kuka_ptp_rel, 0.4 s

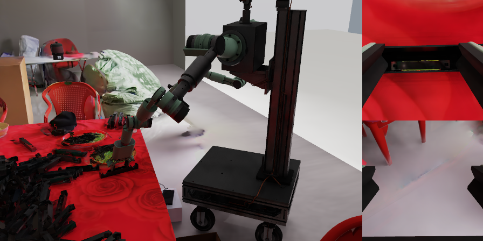R joints 108 -86 -69 -81 13 52 -8, 735 -432 97, 75 0 -66, 1 -100 1, 75. L joints 91 37 -48 -93 -46 23 -10, 509 545 29, 40 -28 -87, -58 -81 0, 61. Torso joints 459. Base. Camera -423 1925 874, 37 -86 -34, -92 -40 0

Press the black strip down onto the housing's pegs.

L: PTP_REL {A1 0.37, A2 -1.07, A3 -0.64, A4 -1.67, A5 0.00, A6 0.64, A7 -0.76}
L: GRIP(62.5)
